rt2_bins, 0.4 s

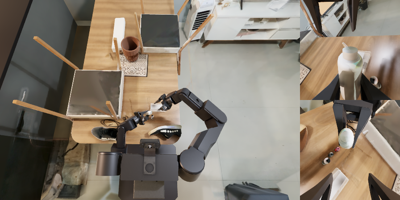R 382 -56 220, -18 72 -67, 67 58 45, 53. L 342 13 176, 59 -73 -35, -79 -42 -44, 26. Camera 50 6 1293, 33 -1 -94, 1 -100 1

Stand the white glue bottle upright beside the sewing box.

0 110 138 131 142 140 113 118 128 128 128 128 128 128 199
